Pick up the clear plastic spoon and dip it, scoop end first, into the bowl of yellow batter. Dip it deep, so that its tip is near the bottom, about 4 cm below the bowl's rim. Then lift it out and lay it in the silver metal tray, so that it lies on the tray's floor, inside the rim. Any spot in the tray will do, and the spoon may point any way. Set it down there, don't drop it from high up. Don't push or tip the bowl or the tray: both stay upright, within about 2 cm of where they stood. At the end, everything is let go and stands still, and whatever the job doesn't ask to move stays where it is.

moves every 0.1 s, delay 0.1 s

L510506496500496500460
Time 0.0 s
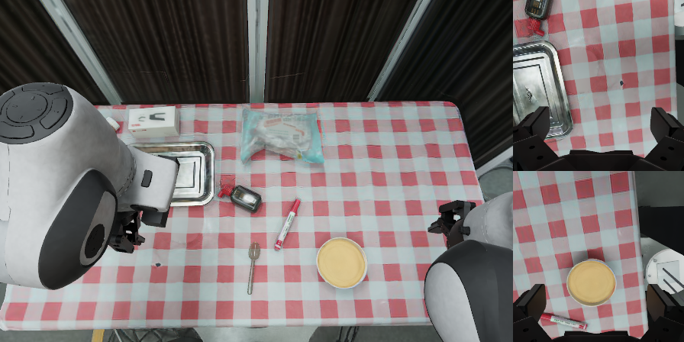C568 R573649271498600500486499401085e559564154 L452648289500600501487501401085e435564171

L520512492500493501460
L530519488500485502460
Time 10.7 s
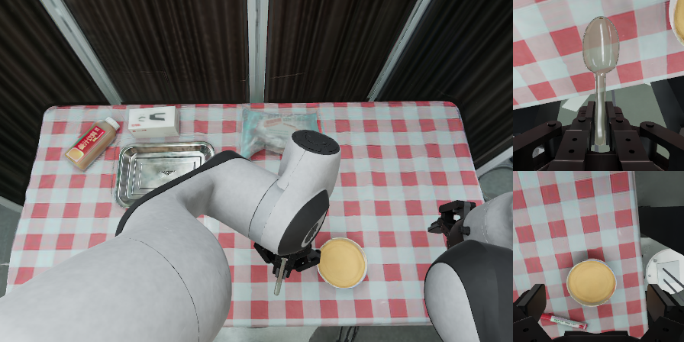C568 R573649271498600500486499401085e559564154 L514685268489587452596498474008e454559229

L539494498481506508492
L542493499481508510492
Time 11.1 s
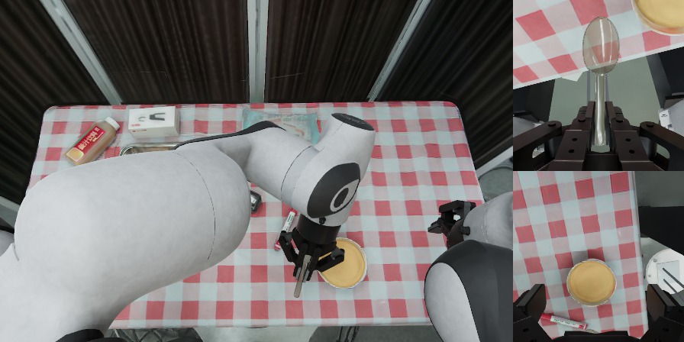C568 R573649271498600500486499401085e559564154 L526683267482576438595496468008e455568248

L540500504482508512492
L531500505486507511492
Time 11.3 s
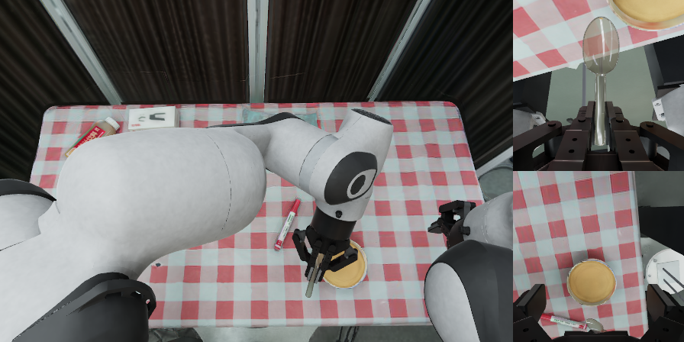C568 R573649271498600500486499401085e559564154 L530682266478570432594495465008e458574256

L536507507485508512492
L538513509484509513492
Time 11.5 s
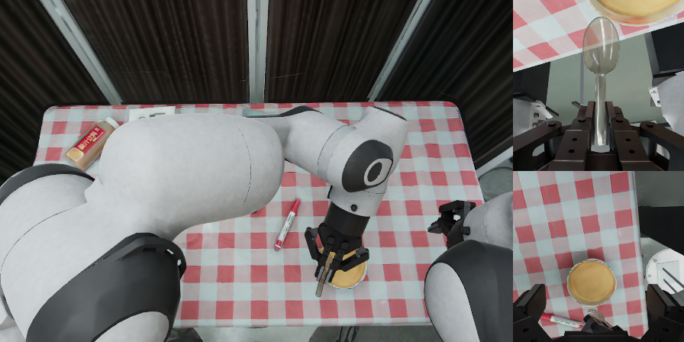C568 R573649271498600500486499401085e559564154 L536683266472561426592495461008e464584264

L529510509488507512492
L524521510492506510492
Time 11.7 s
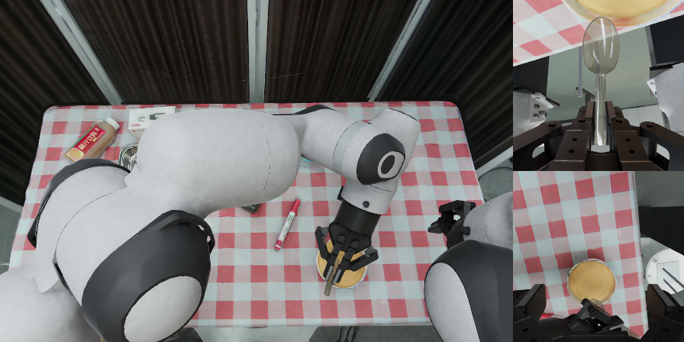C568 R573649271498600500486499401085e559564154 L540685266468555423591496458008e469591268

L516527509496504508492
L510525509498503507492
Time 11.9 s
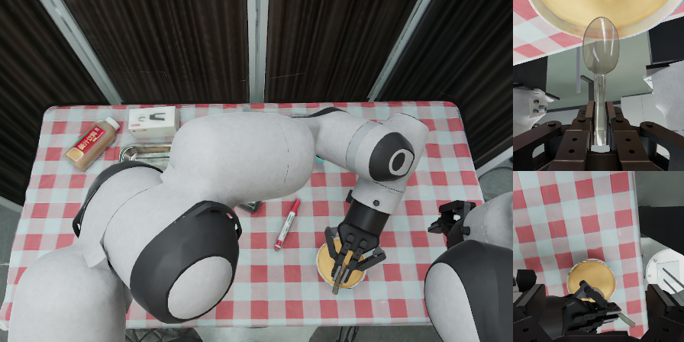C568 R573649271498600500486499401085e559564154 L543692266465550421590496457008e474601272

L506518509499503506492
L504512508501503505492
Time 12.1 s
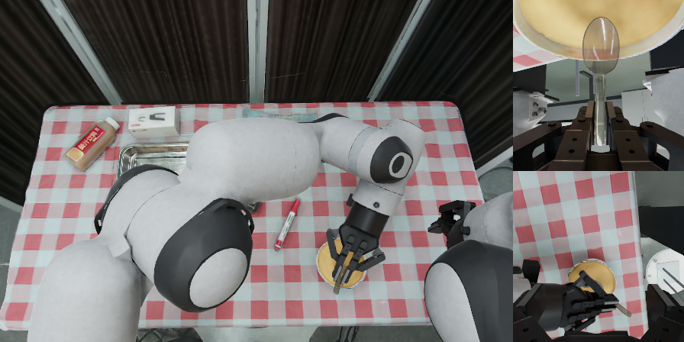C568 R573649271498600500486499401085e559564154 L544695267464548420590496457008e476604273

L502508508502503504492
L501506507503503504492
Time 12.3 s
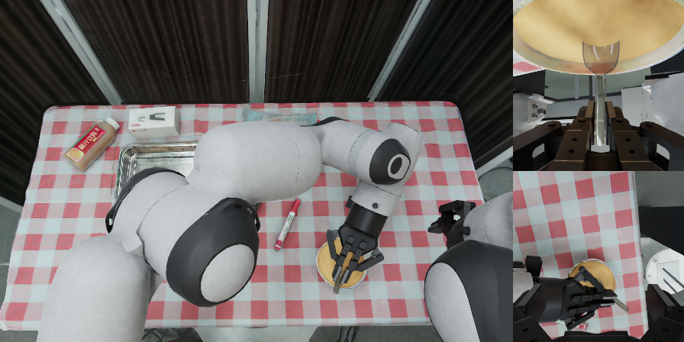C568 R573649271498600500486499401085e559564154 L545698267464547419590496457008e477607274

L500504507504503504492
L500504507504503503492
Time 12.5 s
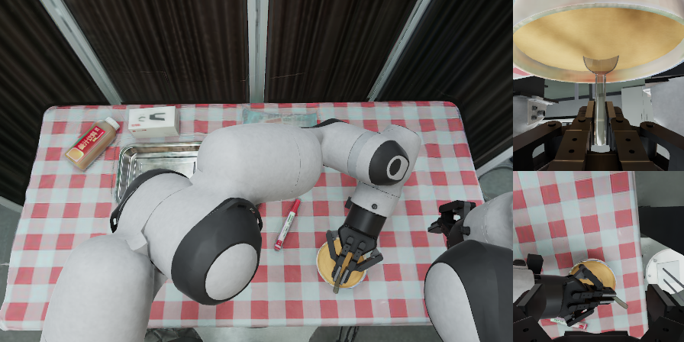C568 R573649271498600500486499401085e559564154 L544700267464547419590497457008e478609274

L501503507504503503492
L501504506504503502492
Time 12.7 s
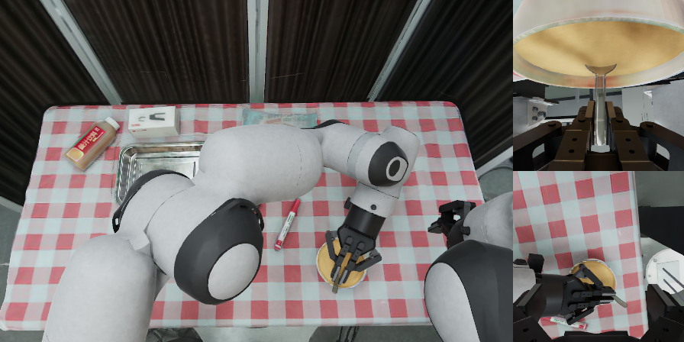C568 R573649271498600500486499401085e559564154 L544701267463546419590497457008e478610274

L502505506504503502492
L502503506504503502492
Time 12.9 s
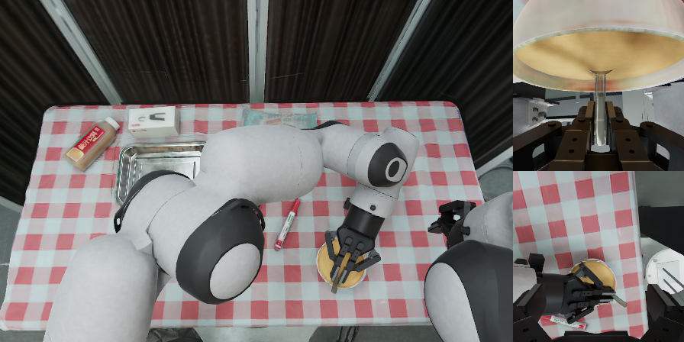C568 R573649271498600500486499401085e559564154 L544702267463546419590497457008e478610274

L502502507504503502492
L503499507504503501492
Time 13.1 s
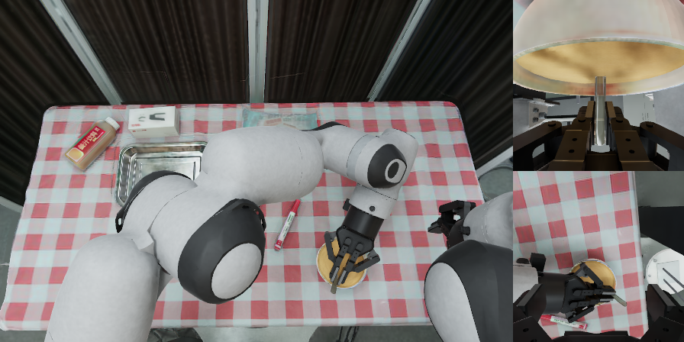C568 R573649271498600500486499401085e559564154 L544703267463546419590498457008e479611274

L503498507504502501492
L502497507504502501492
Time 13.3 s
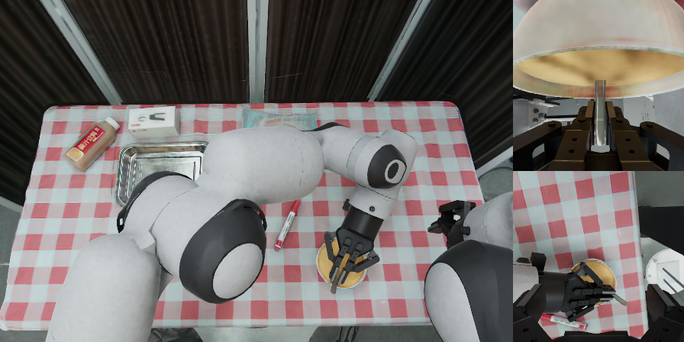C568 R573649271498600500486499401085e559564154 L544703267463546419590498457008e479611274

L502497507504503501492
L502497505504502501492
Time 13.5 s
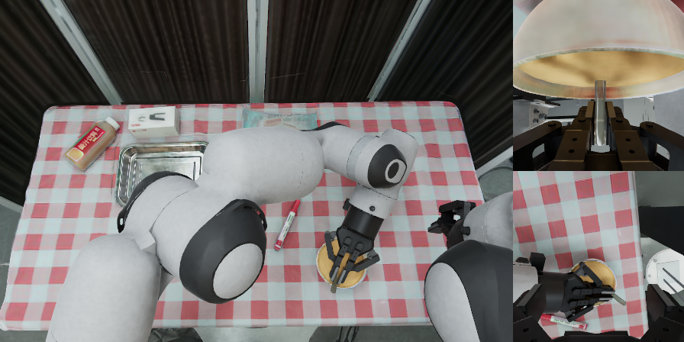C568 R573649271498600500486499401085e559564154 L544703268462547420590498456008e479611274

L502496503502502501492
L500496501
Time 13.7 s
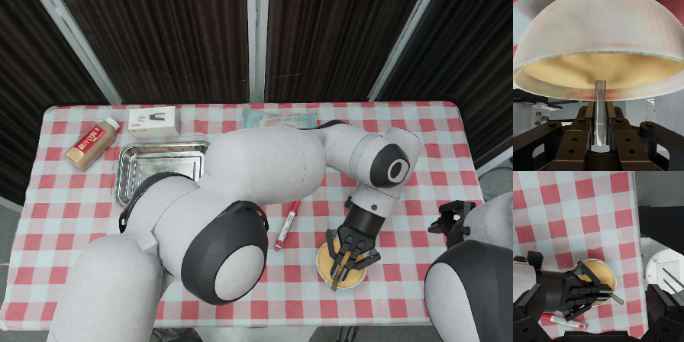C568 R573649271498600500486499401085e559564154 L545703269462549422589499455008e480611274

L498497500
L497498500
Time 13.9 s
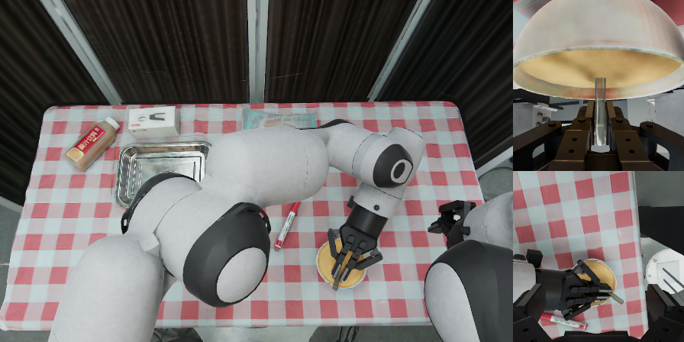C568 R573649271498600500486499401085e559564154 L545702269461549422589499454008e480611273

L497499500
L498499500
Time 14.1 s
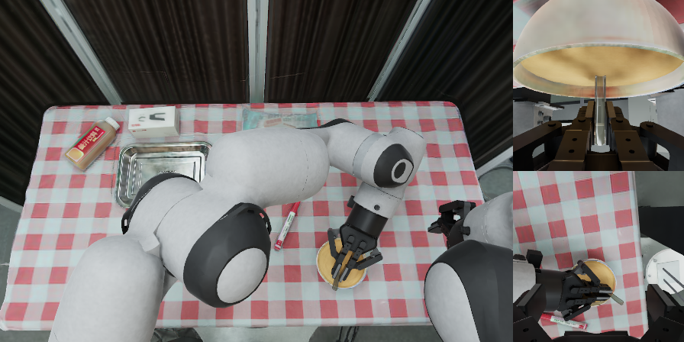C568 R573649271498600500486499401085e559564154 L545702269460548422589500454008e480611273

hold
hold
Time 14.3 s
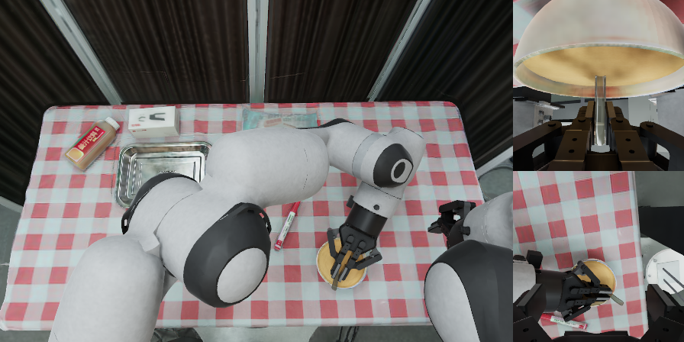C568 R573649271498600500486499401085e559564154 L544702269460548422589500454008e480611273

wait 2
L500487499
L500475499
L496455501502500499492
L493437502503500498492
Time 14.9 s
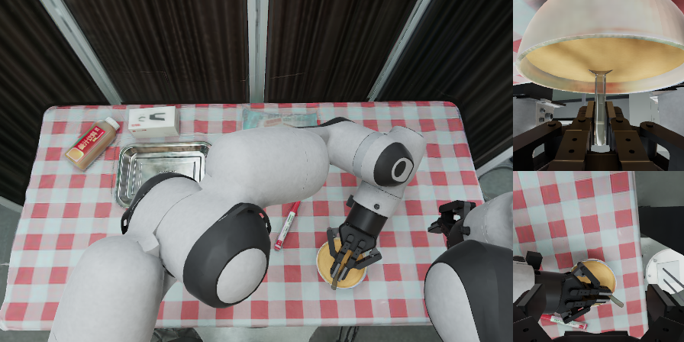C568 R573649271498600500486499401085e559564154 L544699269459548423589501454008e480609273

L482439507506500496492
L469450510508501495492
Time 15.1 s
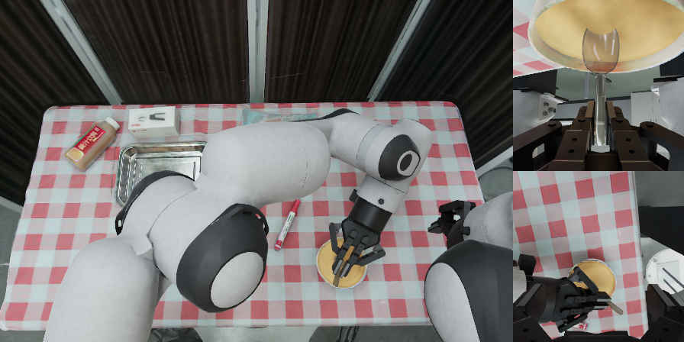C568 R573649271498600500486499401085e559564154 L544690272459551424588501453008e478604271

L458464511509501494492
L462480505505502495492
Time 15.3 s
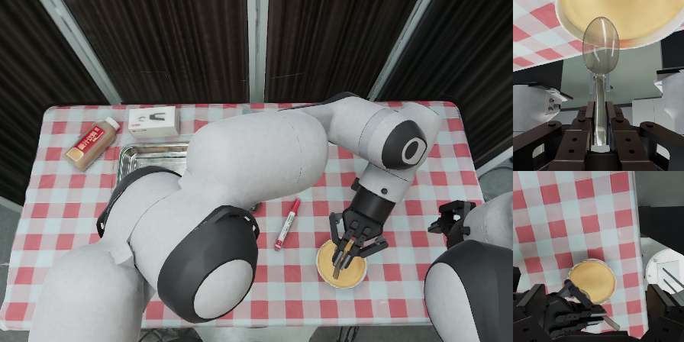C568 R573649271498600500486499401085e559564154 L540683275459555427588502453008e474597269

L460494506506502494492
L459503508507503493492
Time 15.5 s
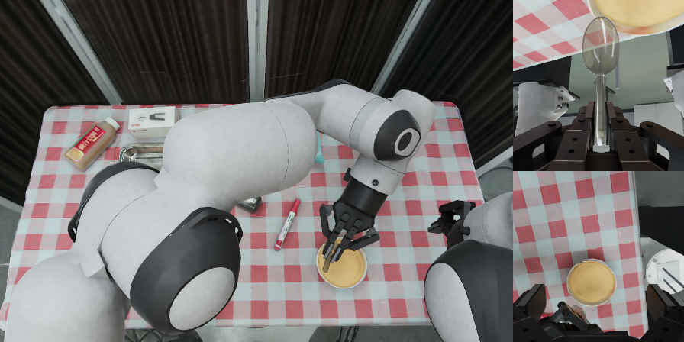C568 R573649271498600500486499401085e559564154 L533679278461558429588502453008e470591267

L455507512509504492492
L462506509508504494492
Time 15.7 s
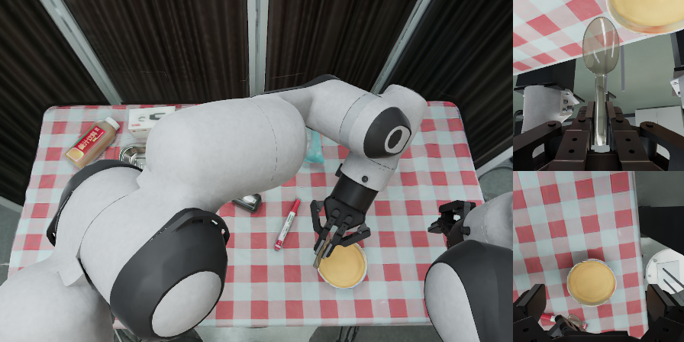C568 R573649271498600500486499401085e559564154 L530680279461560430588501452008e467588266

L459505511508504494492
L457506513509505493492
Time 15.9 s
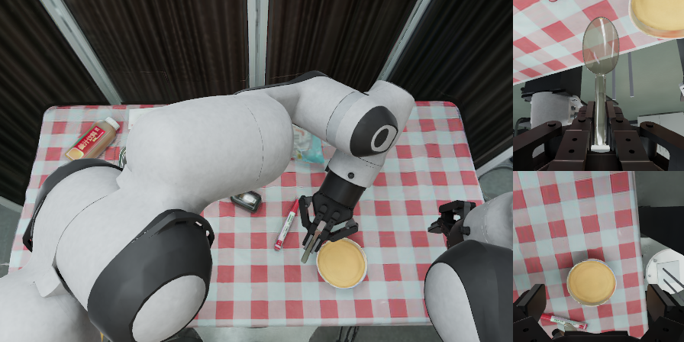C568 R573649271498600500486499401085e559564154 L525680282462563432588501452008e464585265

L453508517511506492492
L460508512509505494492
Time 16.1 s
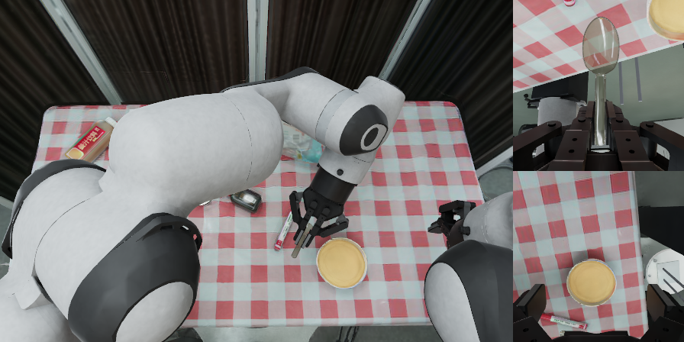C568 R573649271498600500486499401085e559564154 L520681285463567436587500450008e461581263

L458507512509504494492
L457508513509505494492
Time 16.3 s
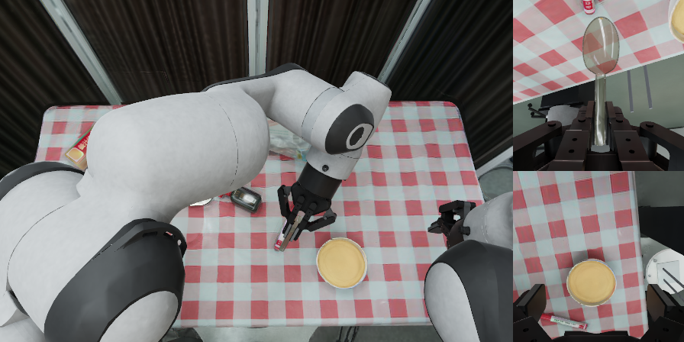C568 R573649271498600500486499401085e559564154 L515681288464570439586500449008e459578261

L453509516510505493492
L460508512508505494492
